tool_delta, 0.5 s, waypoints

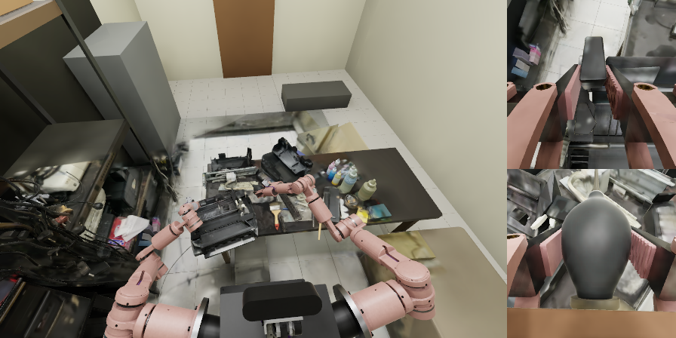R 5 996 676, -51 72 47, 68 0 74, 49. L -370 1046 605, -19 82 54, 94 -1 34, 23. Camera 1150, -2 77 64, 100 2 0

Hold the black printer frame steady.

R440541575495497505495 L500500500500500500494
